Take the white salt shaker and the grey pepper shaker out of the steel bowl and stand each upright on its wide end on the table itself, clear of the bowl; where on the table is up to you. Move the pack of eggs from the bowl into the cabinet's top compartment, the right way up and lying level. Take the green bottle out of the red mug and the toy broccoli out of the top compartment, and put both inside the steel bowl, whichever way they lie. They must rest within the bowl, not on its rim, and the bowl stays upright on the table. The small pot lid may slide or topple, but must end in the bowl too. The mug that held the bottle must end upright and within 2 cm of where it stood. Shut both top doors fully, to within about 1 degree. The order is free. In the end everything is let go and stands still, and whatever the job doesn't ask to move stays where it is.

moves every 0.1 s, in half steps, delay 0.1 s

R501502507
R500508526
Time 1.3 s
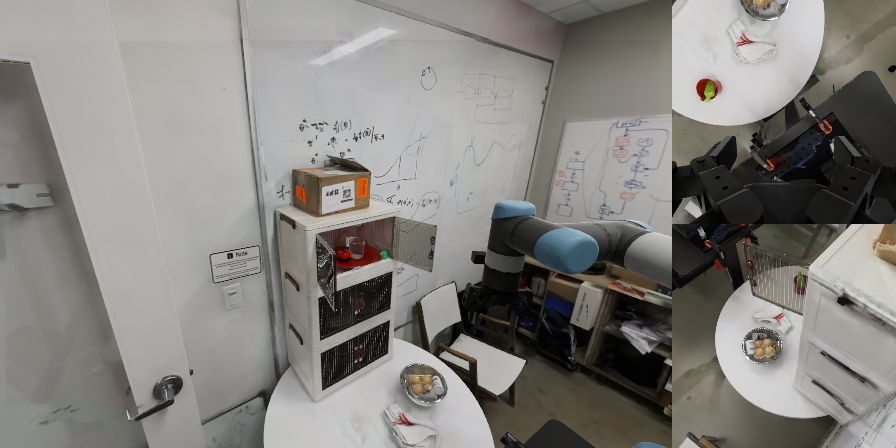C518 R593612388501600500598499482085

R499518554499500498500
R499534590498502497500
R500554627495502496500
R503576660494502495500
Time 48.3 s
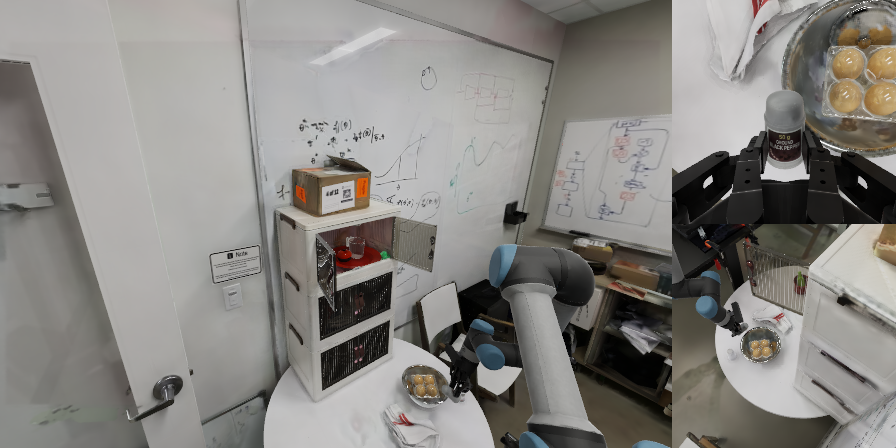C518 R614743453468594489498511599029

R531516478502502532490
R531518478501502534490
R534518476503502536490
R527516479502500532490
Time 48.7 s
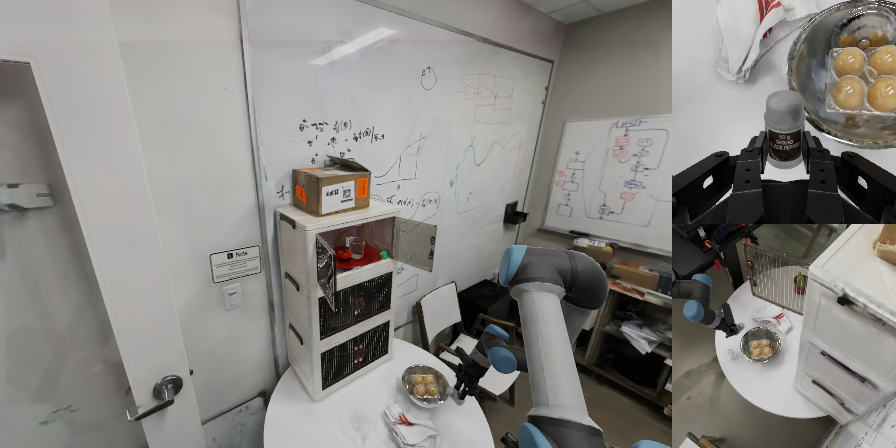C518 R618744451456589491497509600029

R527520479501500534490
R525526480503500536490
R525528483501502537490
R523534484504502540490
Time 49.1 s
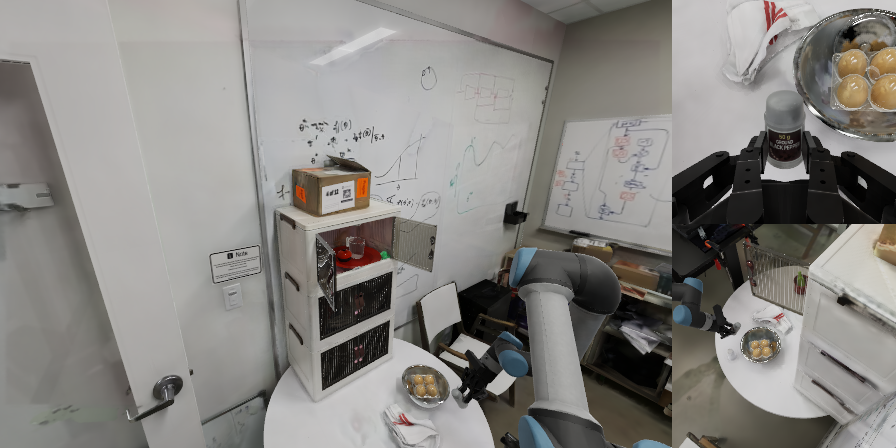C518 R621746449444582492496507600029

R520538487503502543490
R516540488505502542490
R511544491504502540490
R507546492504502540490
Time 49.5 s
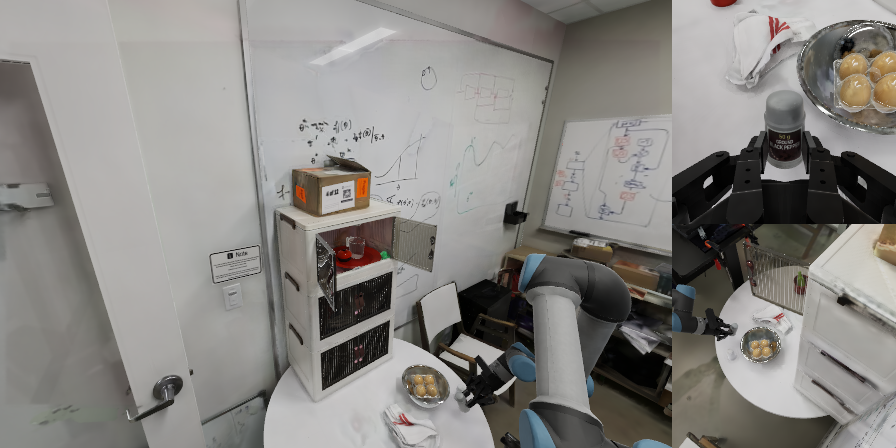C518 R624750448431572493495505600029

R504548495504502538490
R502544496503502533490
R500542497503502530490
R499538498502500529490
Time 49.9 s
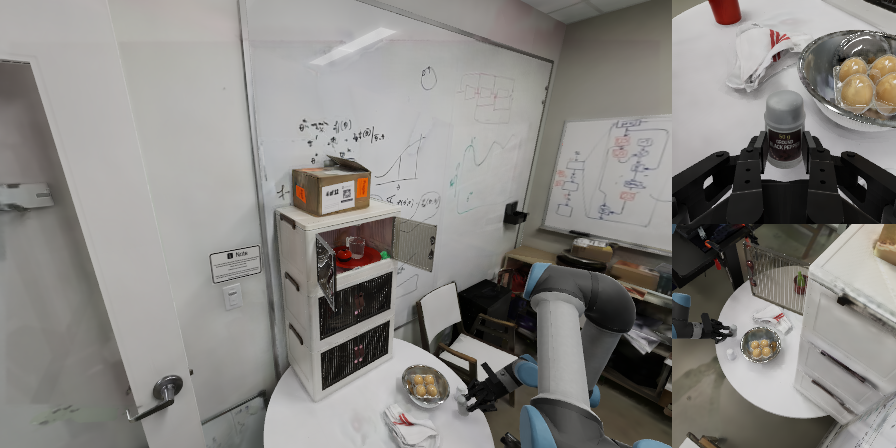C518 R625755447421560494495503600029

R498536497502500526490
R498534497501500524490
R498532497502502522490
R498530497500502520490
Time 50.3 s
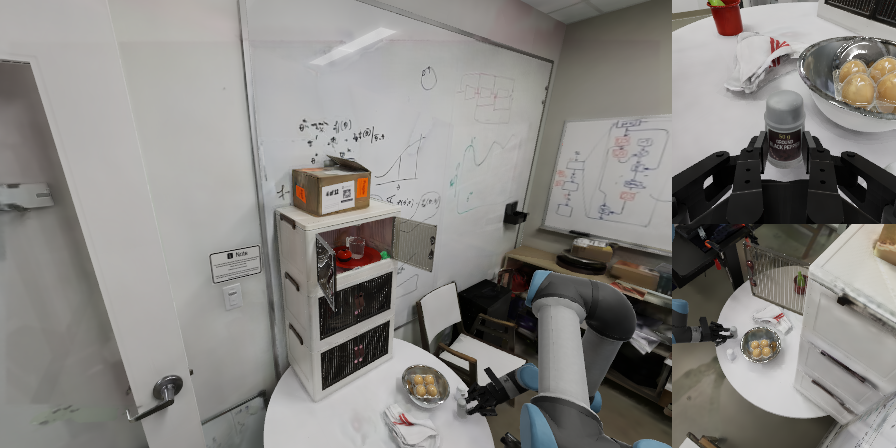C518 R625758448414552495495501600029

R498526497499502516490
R498524497500500510490
R499522496501500507490
R499522496
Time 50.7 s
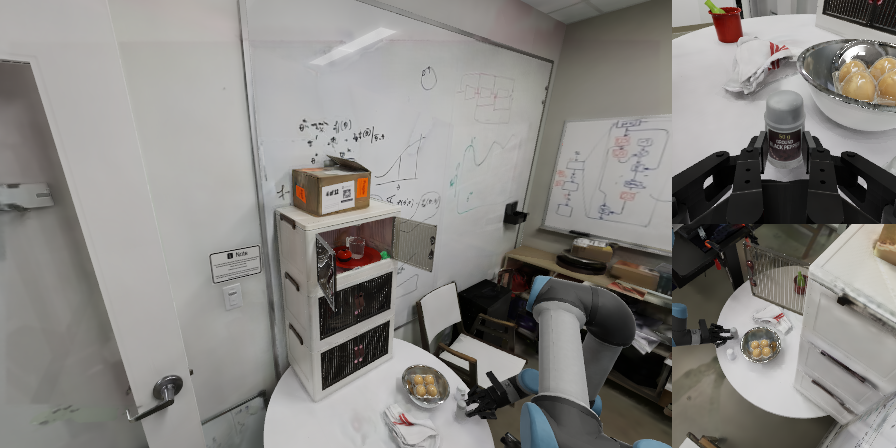C518 R624761448411546495495501600029

R499520496
R498520497
R498518497
R499516498
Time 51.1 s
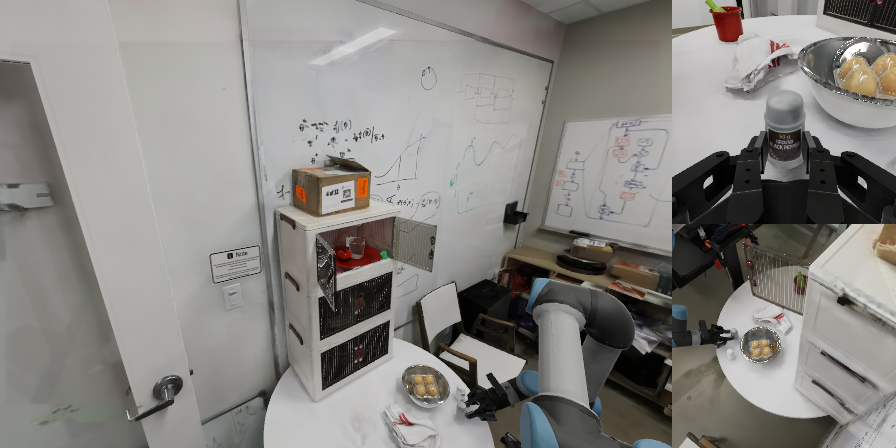C518 R624763447411545495495500600029

R499516498
R499514498
R498514497
R499514496
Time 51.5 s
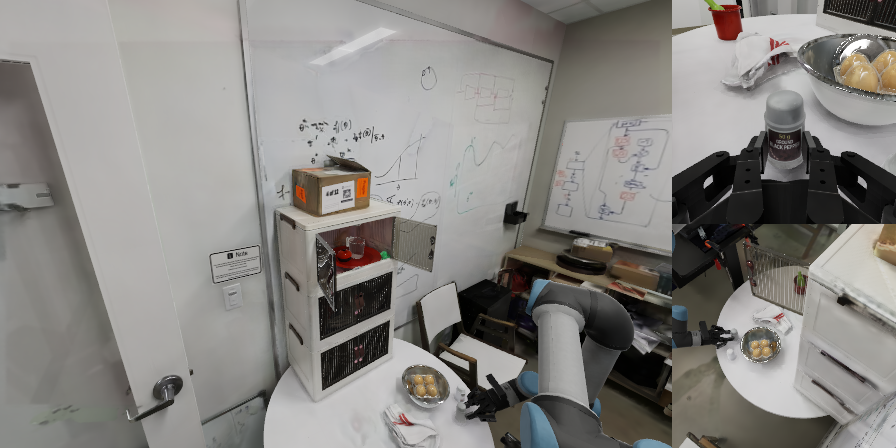C518 R625764448411545495495500600029

R499514496
R499514496
R498514497
R498514497
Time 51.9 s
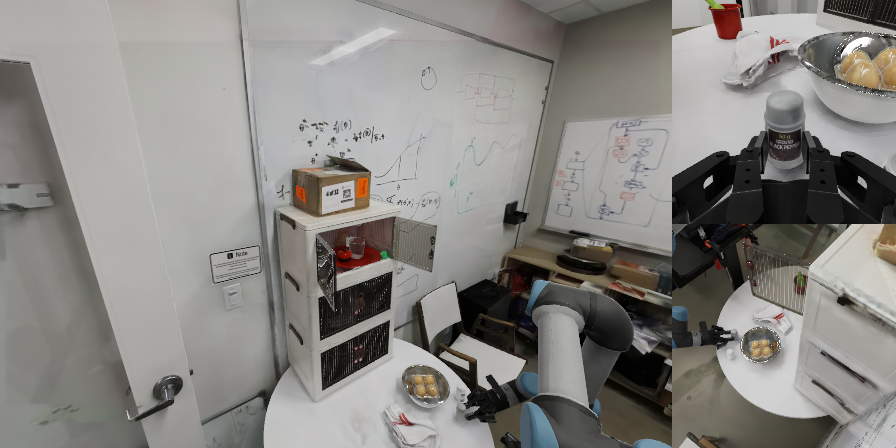C518 R625765447411545495495501600029

R498514497
R499512498
R499512498
R499512498
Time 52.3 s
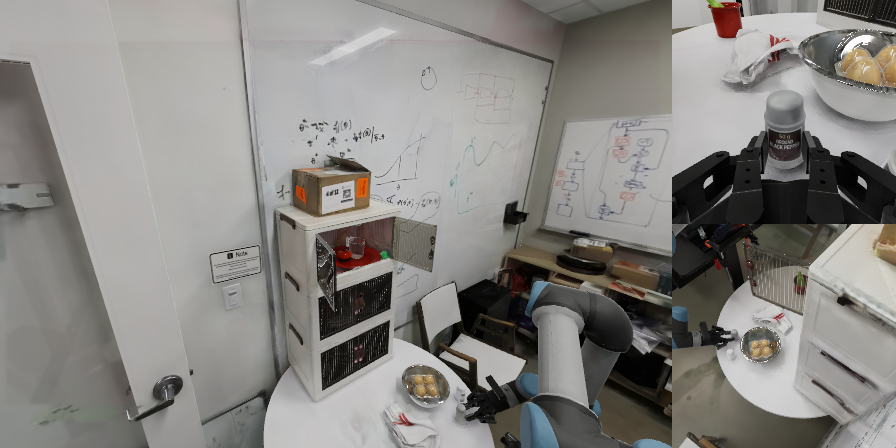C518 R625766447411545495495501600029

R498512497
R498510497
R498508497
R498508497
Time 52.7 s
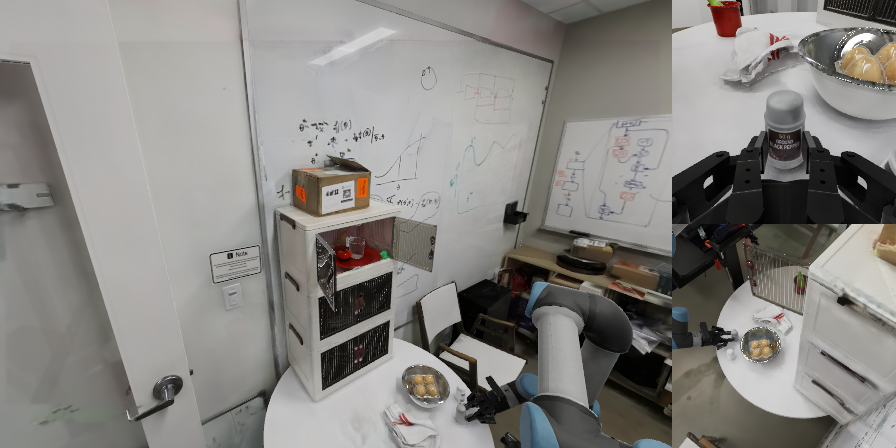C518 R625767447411545495495501600029

R498506497
R498506497
R499504498
hold
hold
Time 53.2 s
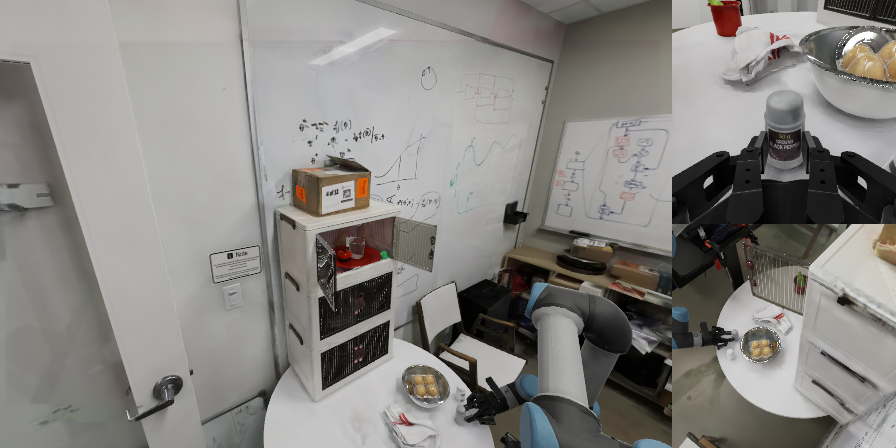C518 R624767447411545495495501600029

hold
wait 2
R500498500500500500523
R500498500500500500523
R500498500500500500523
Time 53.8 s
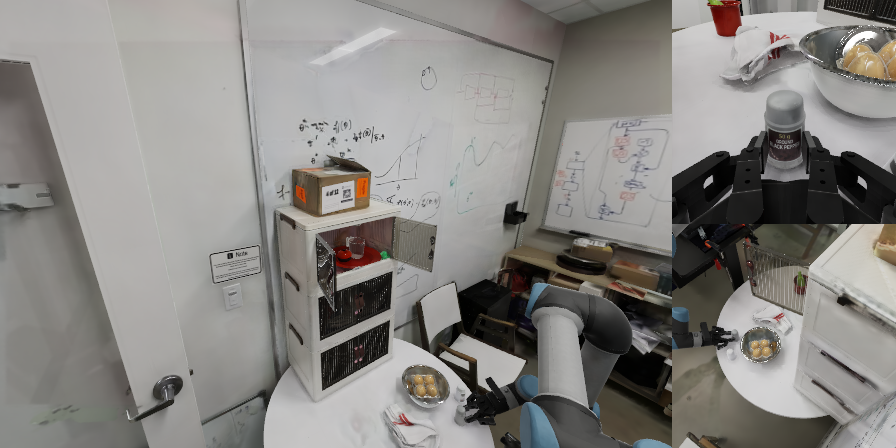C518 R624768447411544496495501600029

R500498500500500500523
R500498500500500500520
R500498500500500500505
hold
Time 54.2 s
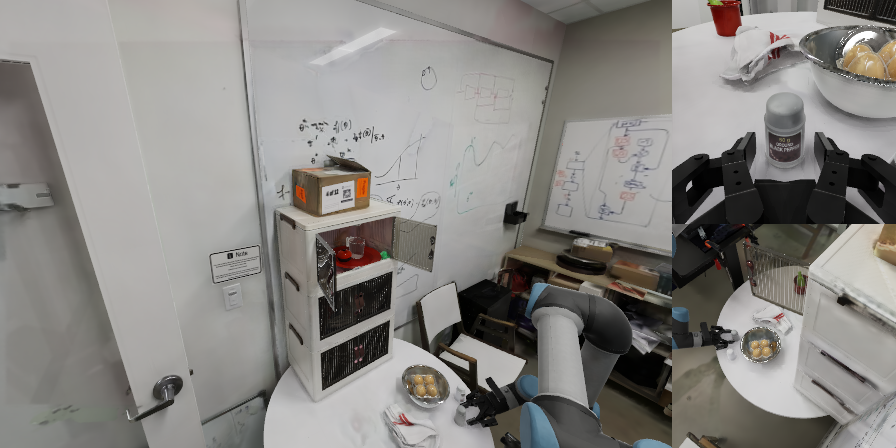C518 R624768447411544496495501600052

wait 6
R520482502
R537466502
R545432503
R547404502
R534376501
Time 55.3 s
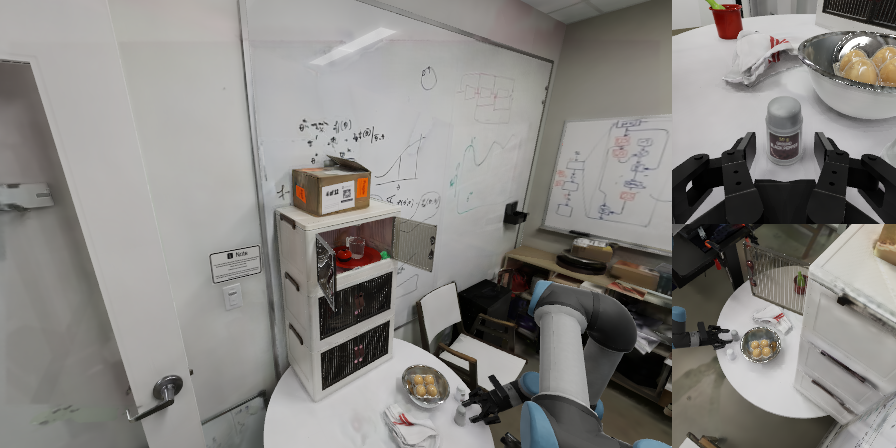C518 R627763447411544496495500600052

R523356500
R512384499
R506418498
R502454499
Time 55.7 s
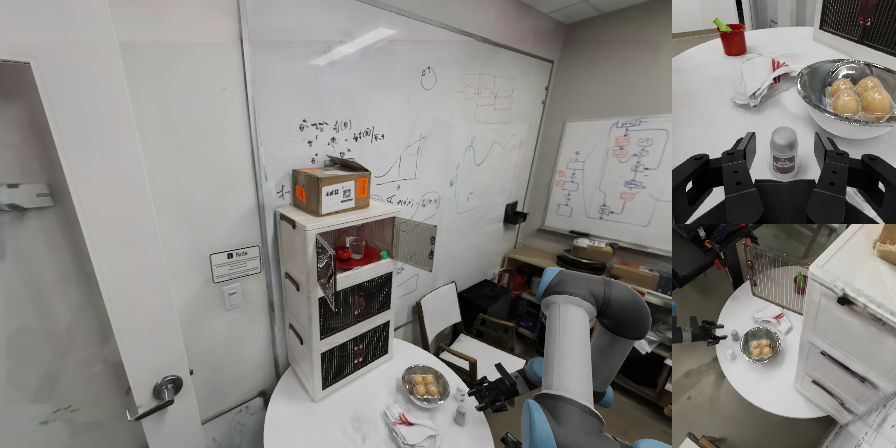C518 R631748448411544496495500600052

R500478497
R499490498
hold
hold
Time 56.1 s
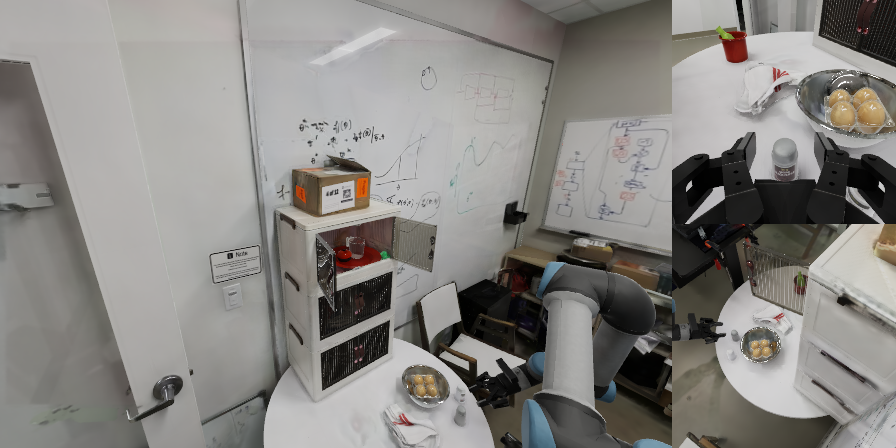C518 R631744448411544496495500600052

hold
R500504500
R500504500
R500504500
R500504500
R500504500
R500504500
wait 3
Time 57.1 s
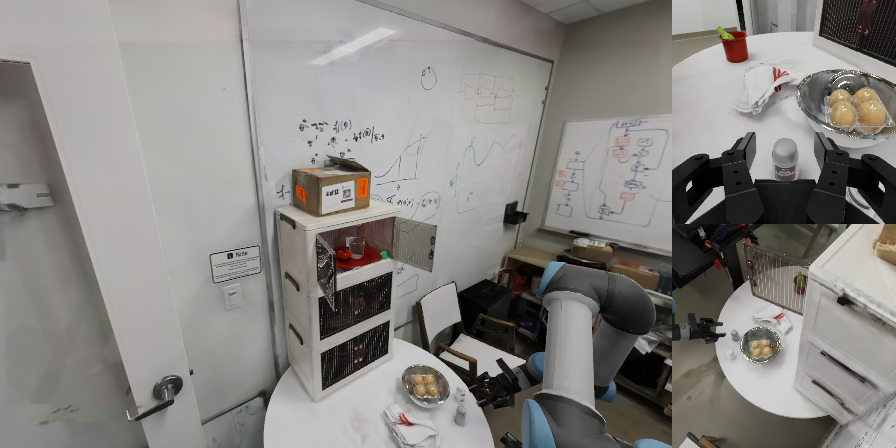C518 R631744447411545496495500600052

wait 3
R493504511500494497500
R474514535501480489500
R441526574504460476500
R397532616507438464500
R349532651513422452500
R305524672517412444500
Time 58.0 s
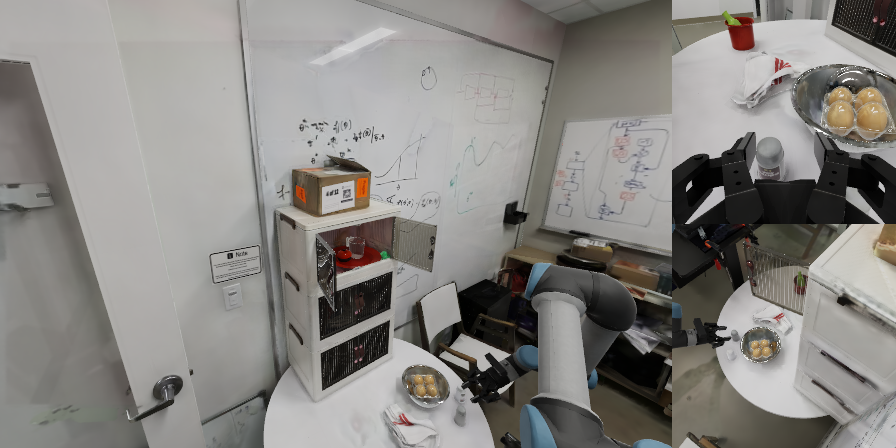C518 R625747455416552484481500598052

R335514636516432455500
R316500631520434457500
R318490611519444462500
R341488589517454469500
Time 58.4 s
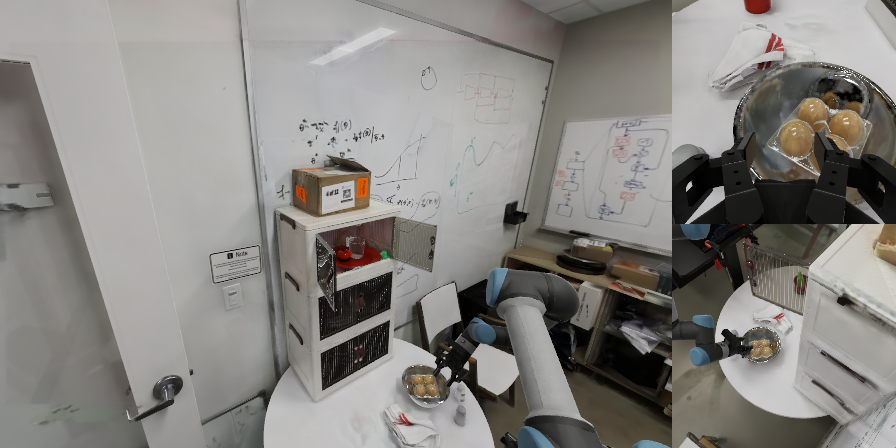C518 R605749473437569465451500587052

R380488561511468479500
R423492535507480487500
R457496516504488492500
R478498507502494496500
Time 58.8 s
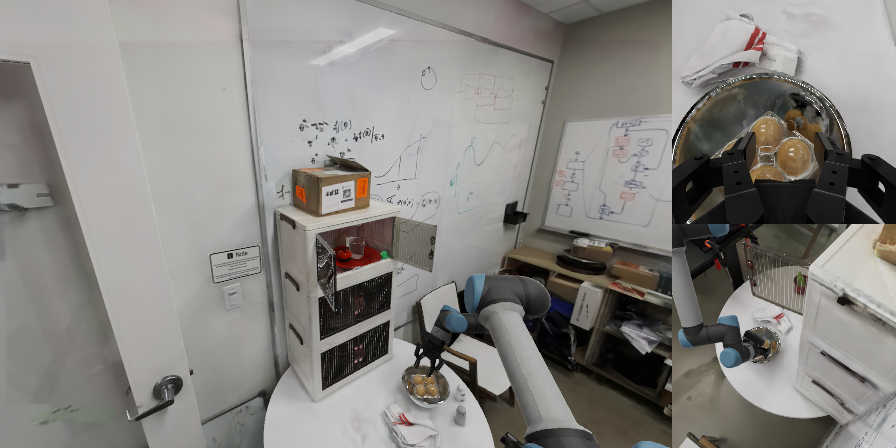C518 R590748482450577460438501579052

R488500501
R494500499
hold
hold
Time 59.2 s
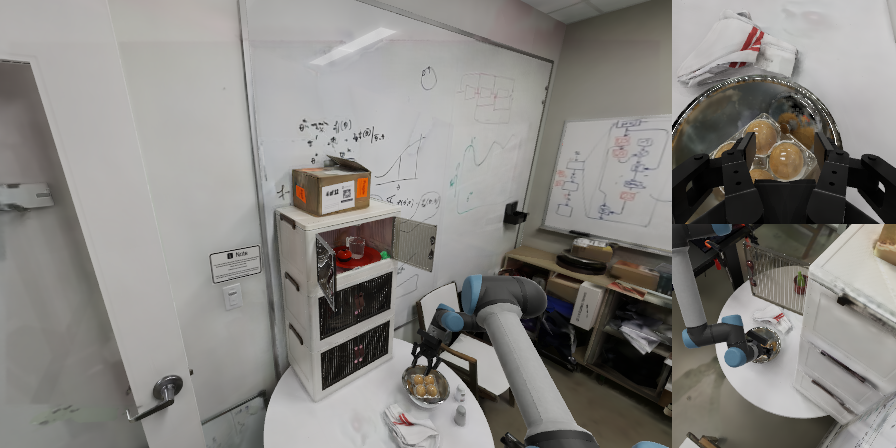C518 R588748483452578460437501577052

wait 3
R501510502
R501518502499498498500
R501526502500496497500
R502524503
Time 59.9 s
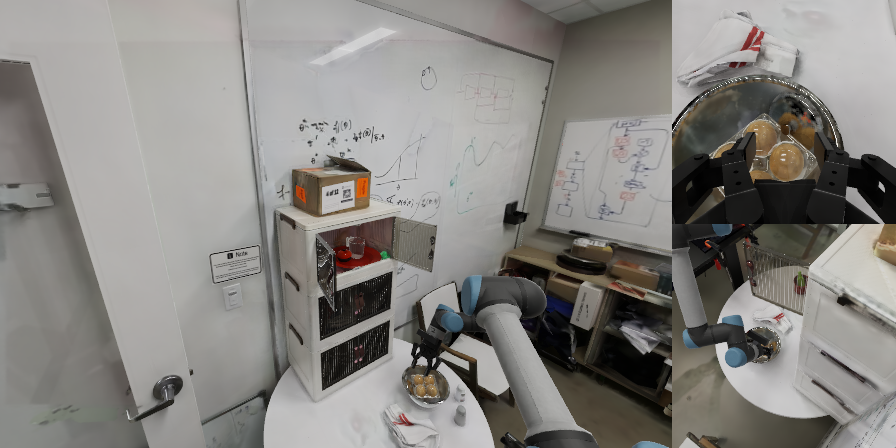C518 R587749483453578459437502577052

R501524502
R500524503
R498524501
R498524501
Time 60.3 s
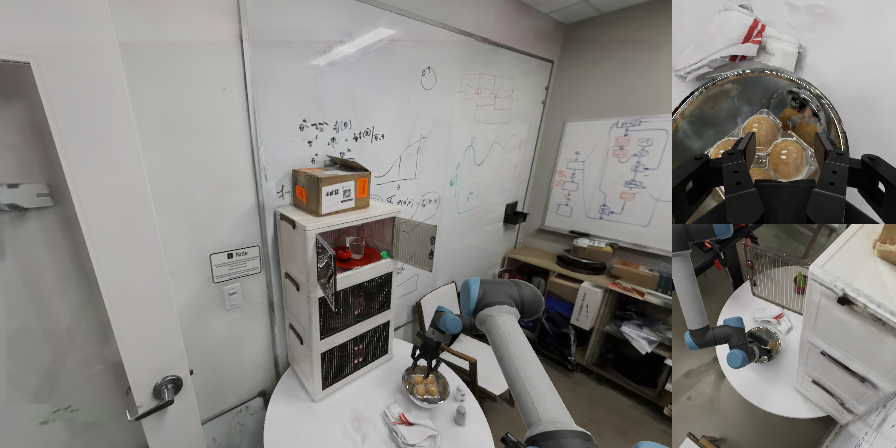C518 R588752483454579459436503577052

R498522501
R498518501
R500516503
R500514503
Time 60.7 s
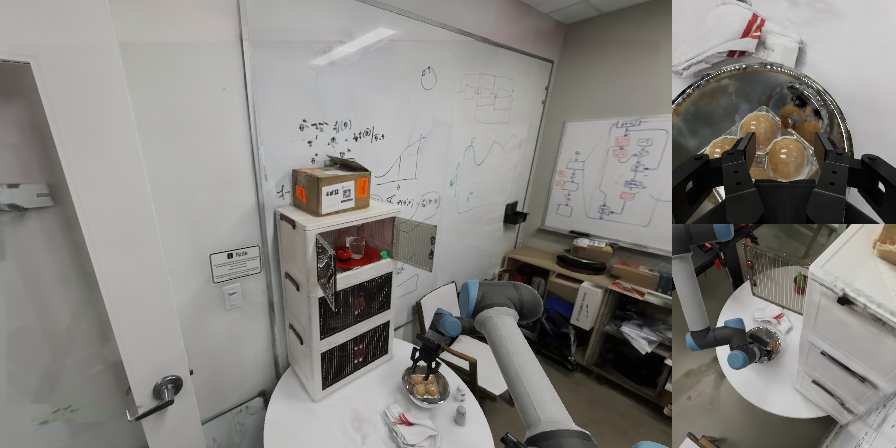C518 R587754482454579459436503576052

R500514503
R500512503
R500510503
R500510503
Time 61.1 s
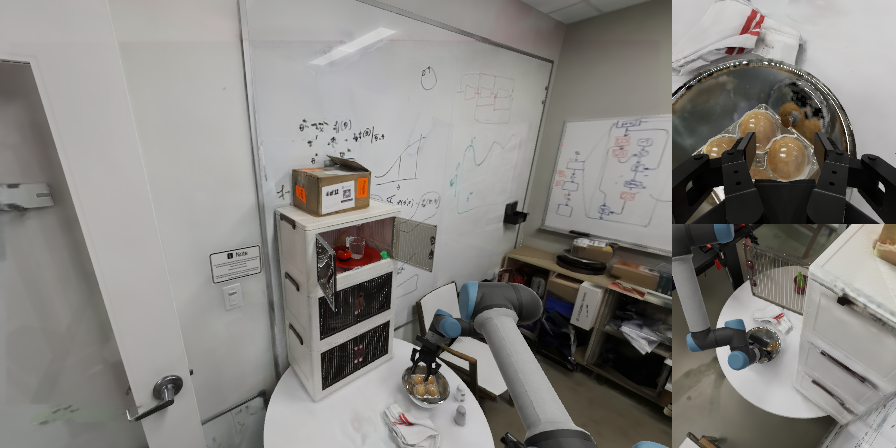C518 R587756482454579459436503576052

R500510503
R500510503
R500508503
R500508503
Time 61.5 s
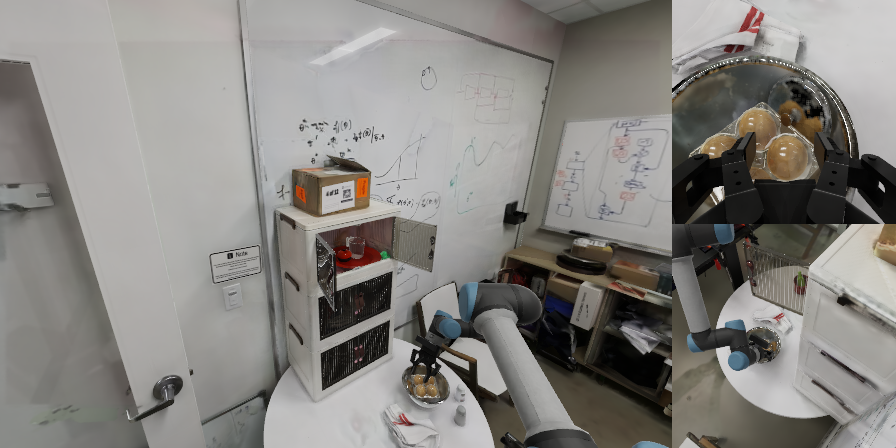C518 R587757482454579459436503576052

R500506503
R500508503
R500508503
R500506503
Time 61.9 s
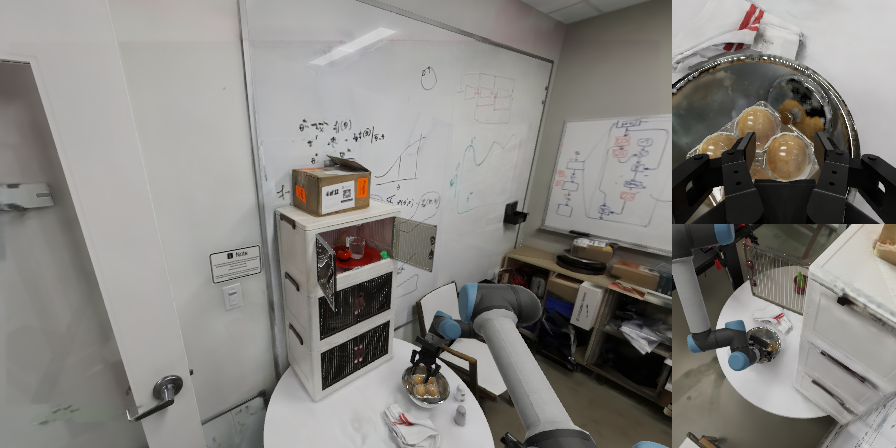C518 R587758482454579459436503576052

R500506503
R500506503
R498506501
R500506500
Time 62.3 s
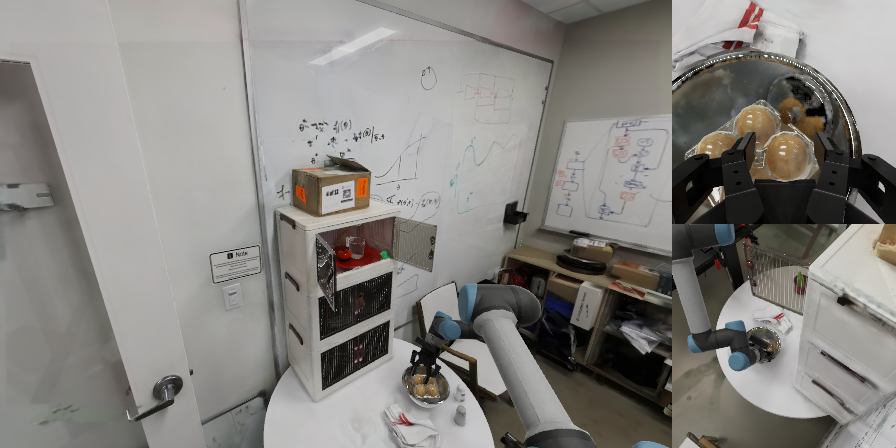C518 R587759482454579459435503576052

R500506500
R500506500
R500506500
R501504502
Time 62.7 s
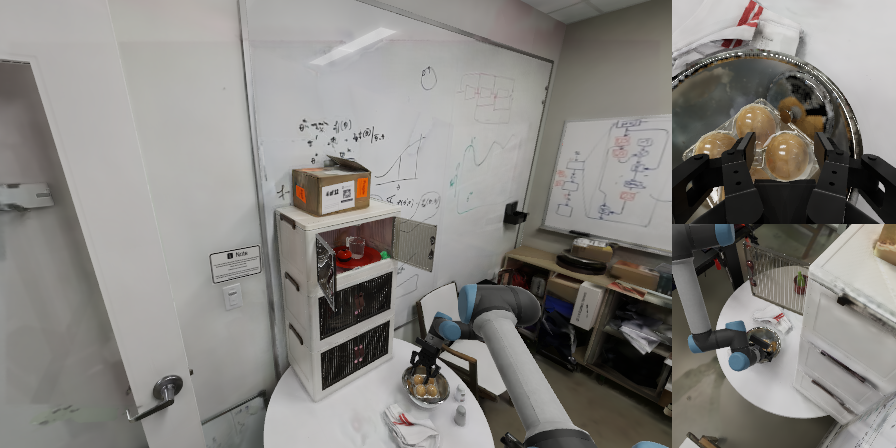C518 R587760482454579459435502576052

hold
hold
hold
hold
R500500500500500500460
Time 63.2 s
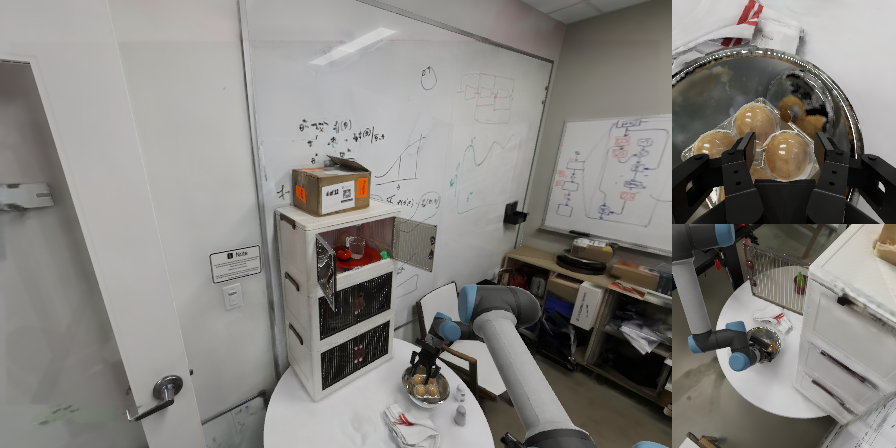C518 R587760482454579459435502576052

R500500500500500500460
R500500500500500500460
hold
R500500500500500500460
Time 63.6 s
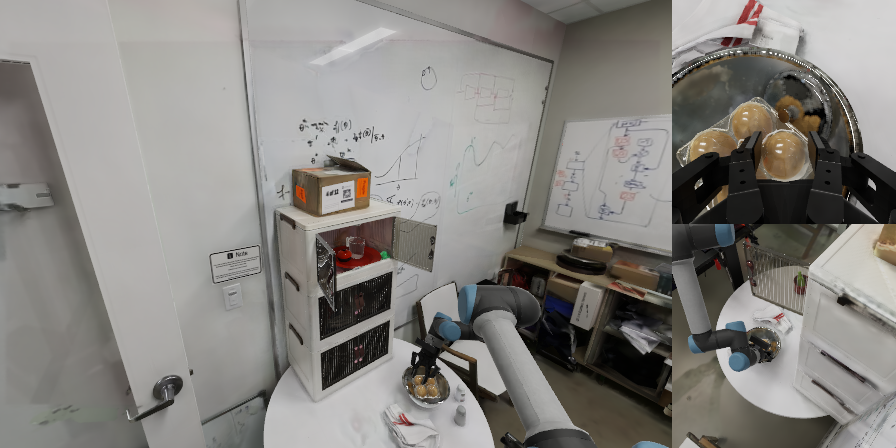C518 R587760483454579459435502576039

R502494499500500500464
R502494499500500500464
R502494499500500500464
R502494499
R502494499
R502494499
R502494499
R504488499
R509484498
R512476499
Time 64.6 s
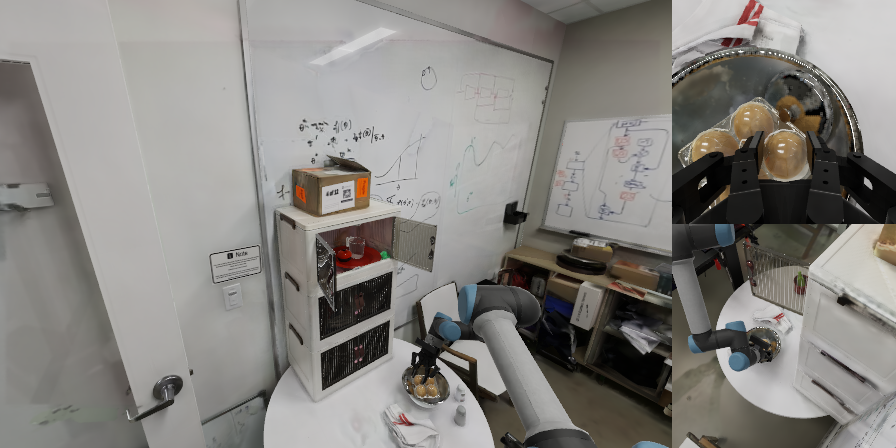C518 R587760482454579459435502576036

R516470501
R517460499
R518452501
R518444501
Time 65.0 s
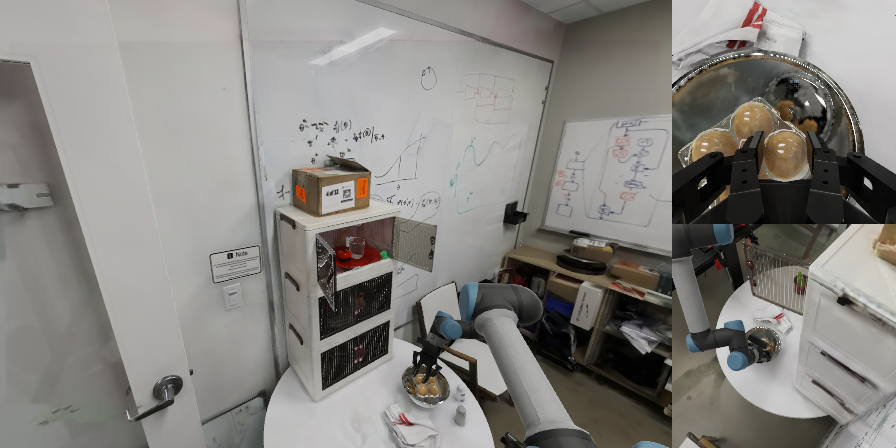C518 R589758482454579459435502576036

R518438501
R516428501
R514420499
R510408500
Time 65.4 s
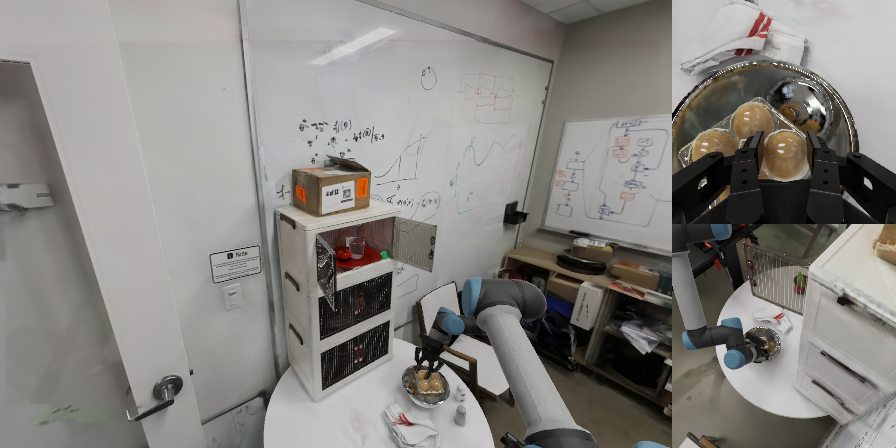C518 R591752482454579459435502576036

R507398499
R506390501
R504386499
R503410500
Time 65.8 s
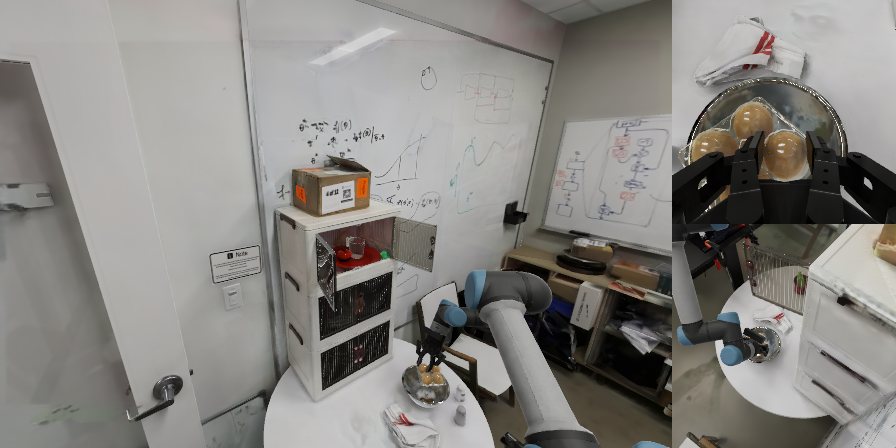C518 R592741482454579459435502576036

R503436500
R503460500
R503476500
R503484500
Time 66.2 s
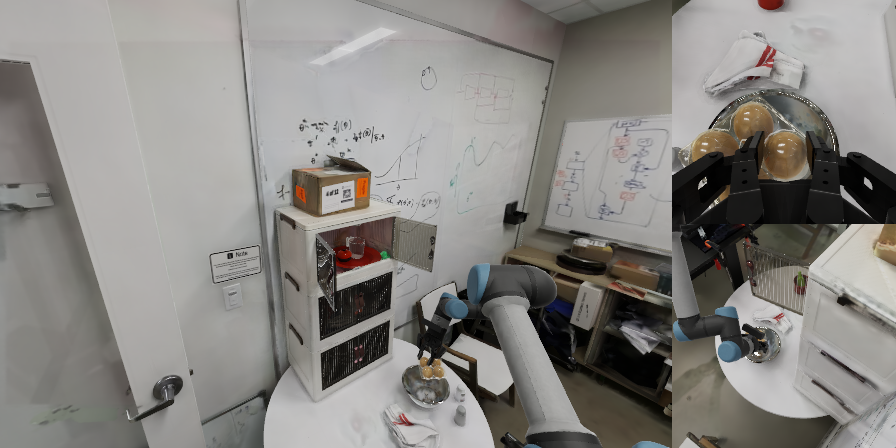C518 R592733482454579459435502576036

R502488499
R502494499
hold
hold
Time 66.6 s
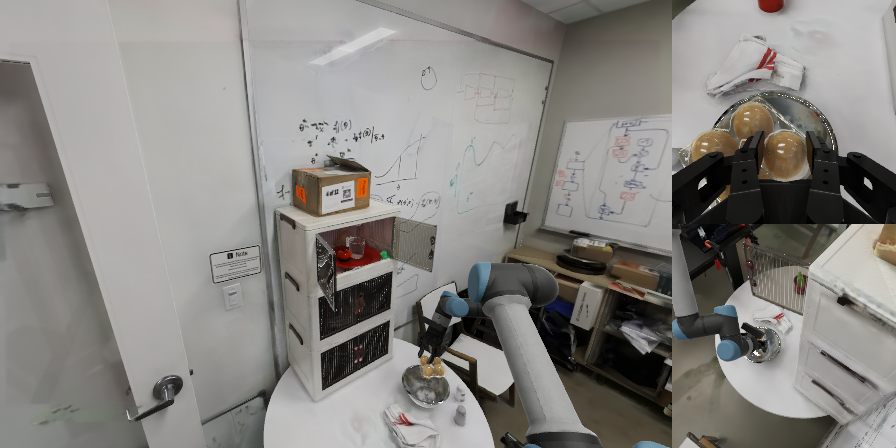C518 R592731482454579459435502576036

hold
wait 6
R471464492501514507490
R445424485501528514490
R420386476503540520490
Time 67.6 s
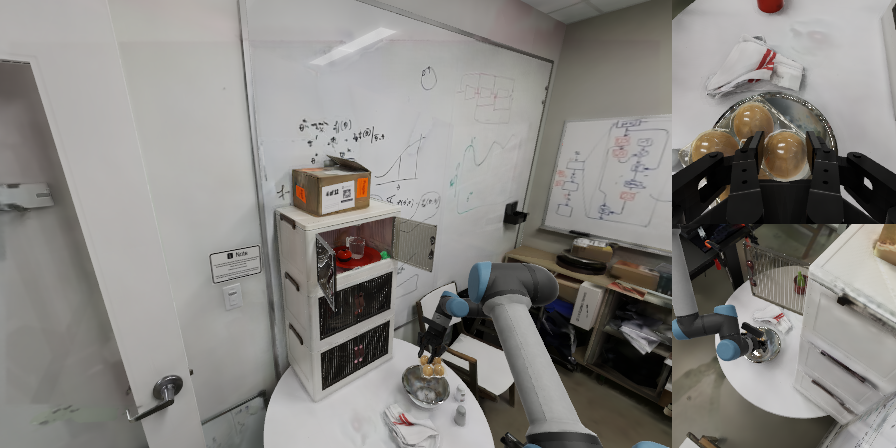C518 R591730482453578460436502577036

R404356471504548525490
R422380477505538519490
R418374476503540520490
R414368474503542520490
